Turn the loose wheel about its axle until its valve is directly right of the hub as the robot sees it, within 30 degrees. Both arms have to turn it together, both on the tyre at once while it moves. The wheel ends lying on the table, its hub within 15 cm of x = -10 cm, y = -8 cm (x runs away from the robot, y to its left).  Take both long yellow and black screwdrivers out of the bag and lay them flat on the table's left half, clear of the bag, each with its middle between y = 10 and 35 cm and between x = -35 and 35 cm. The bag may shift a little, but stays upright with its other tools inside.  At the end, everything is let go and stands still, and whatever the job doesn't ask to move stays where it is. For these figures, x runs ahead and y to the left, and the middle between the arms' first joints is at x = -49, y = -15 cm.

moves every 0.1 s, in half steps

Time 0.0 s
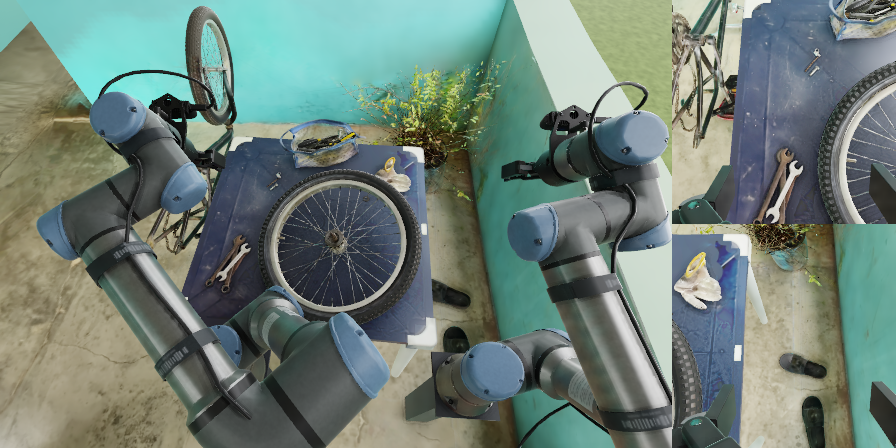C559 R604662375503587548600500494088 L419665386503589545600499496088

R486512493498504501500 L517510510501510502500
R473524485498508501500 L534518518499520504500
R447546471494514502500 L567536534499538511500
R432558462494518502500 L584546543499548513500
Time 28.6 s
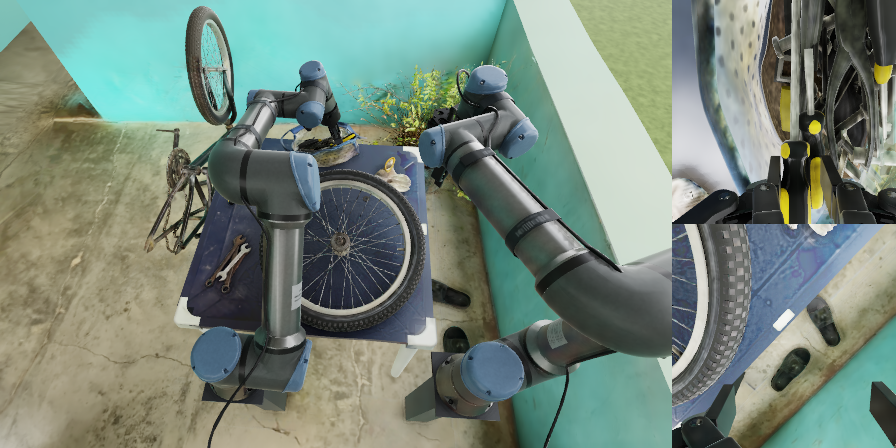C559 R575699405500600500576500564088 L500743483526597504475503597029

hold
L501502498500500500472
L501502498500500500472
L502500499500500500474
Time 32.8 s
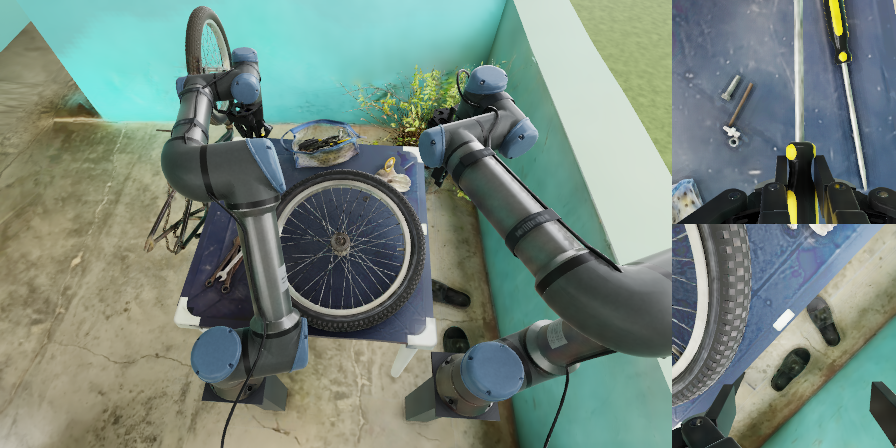C559 R575699405500600500576500564088 L425740470495597476402500521020

L472614489500470500490
L479604491500478500490
L489582497500488500490
L495570497
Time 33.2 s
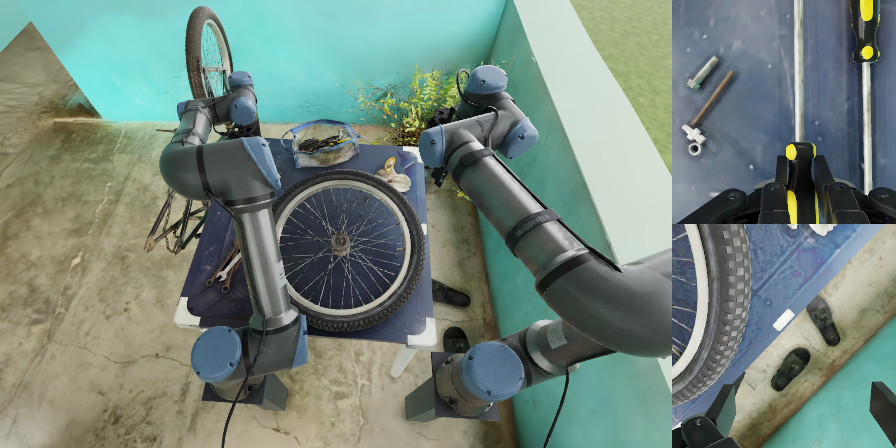C559 R575699405500600500576500564088 L421756469498597476400500509020

L500548500
L500538500
L500520500
L501510498
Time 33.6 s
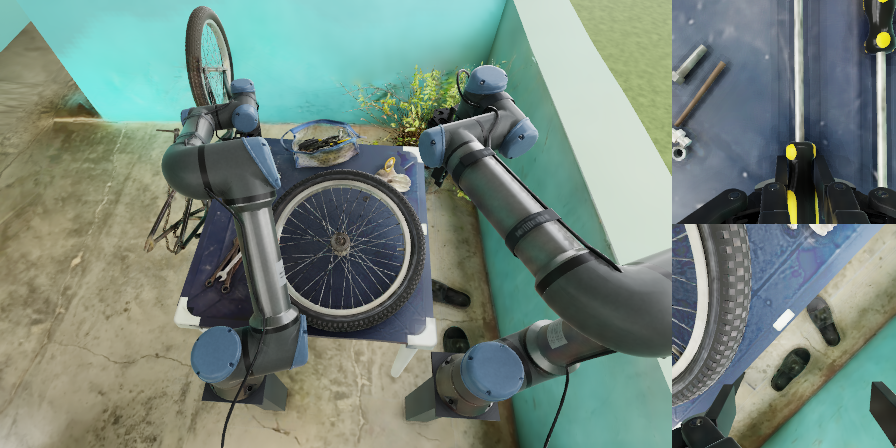C559 R575699405500600500576500564088 L421763469498597476400500508020

hold
hold
hold
hold
L500500500500500500523
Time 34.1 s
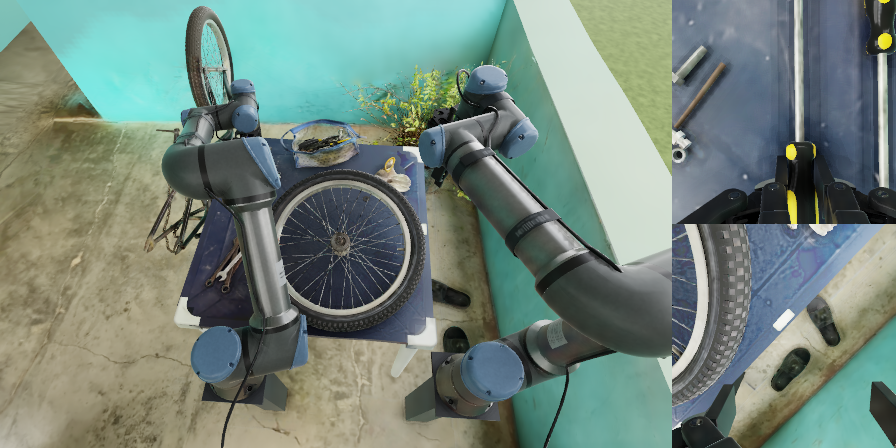C559 R575699405500600500576500564088 L421763469498597476400500508020

L500500500500500500523
L500500500500500500523
L500500500500500500512
L500480500
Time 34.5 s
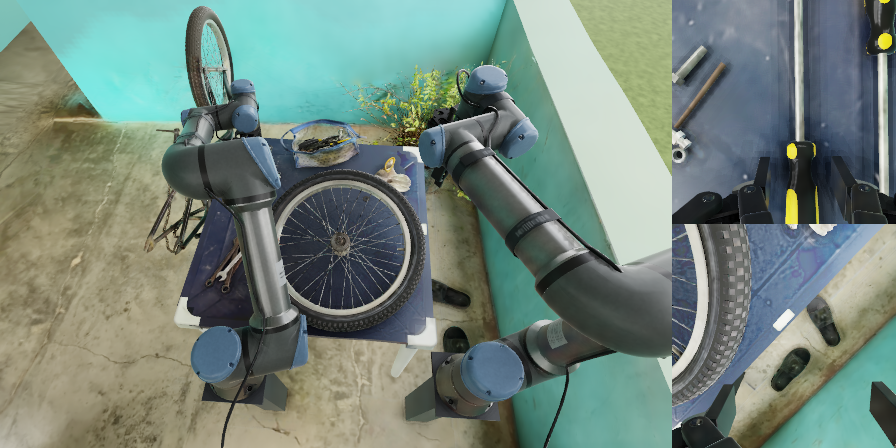C559 R575699405500600500576500564088 L421763469498597476400500508043

L500460500
L500424500
L501402502
L499388502
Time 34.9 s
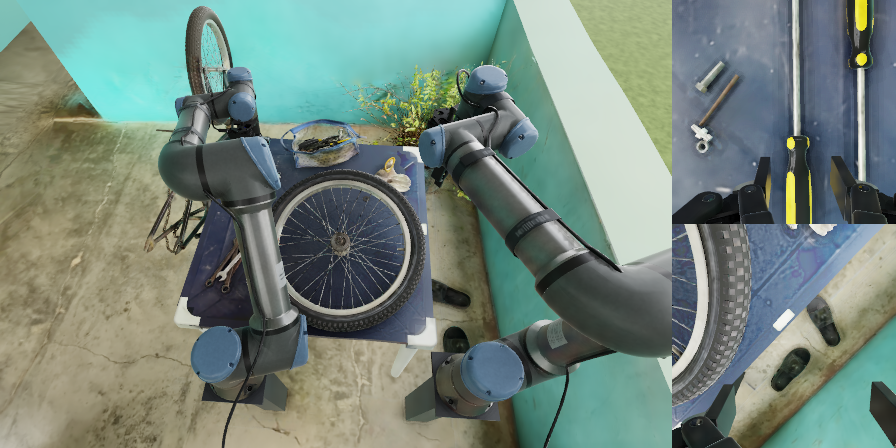C559 R575699405500600500576500564088 L421750469498597476400500508042

L499388502
L500408500
L500428500
L500464500
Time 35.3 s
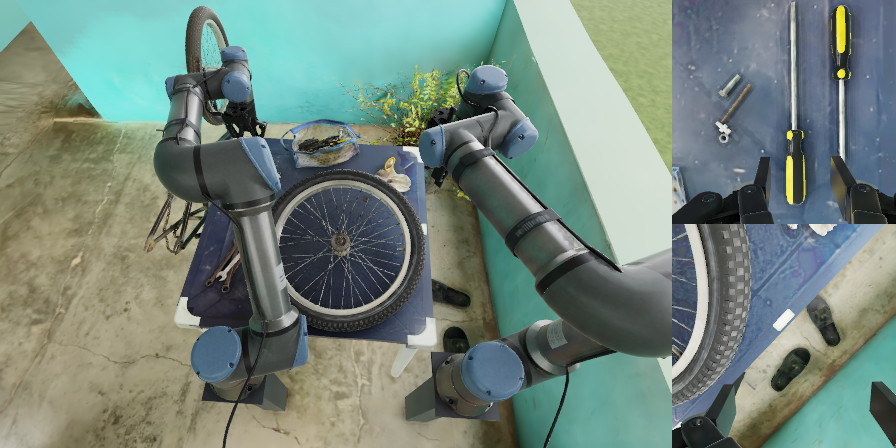C559 R575699405500600500576500564088 L421735469498597476400500508042

L498484501
hold
hold
hold
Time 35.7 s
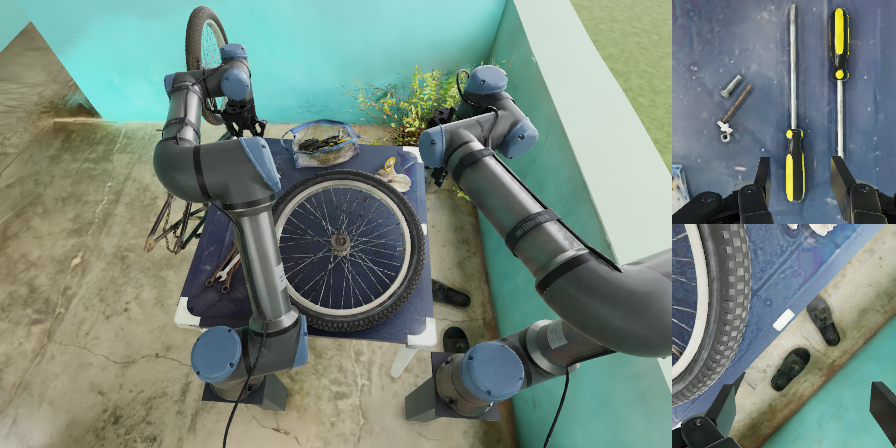C559 R575699405500600500576500564088 L421733469498597476400500508042

hold
hold
hold
hold
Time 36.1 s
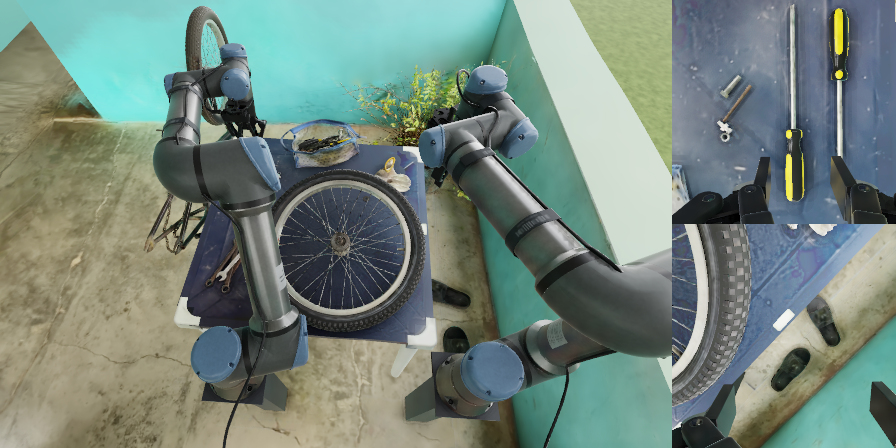C559 R575699405500600500576500564088 L421733469498597476400500508042

hold
hold
hold
hold
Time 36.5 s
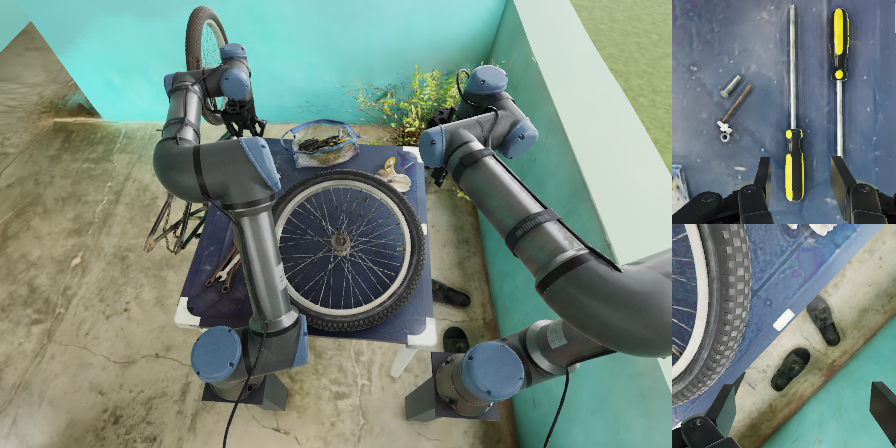C559 R575699405500600500576500564088 L421733469498597476400500508042

done
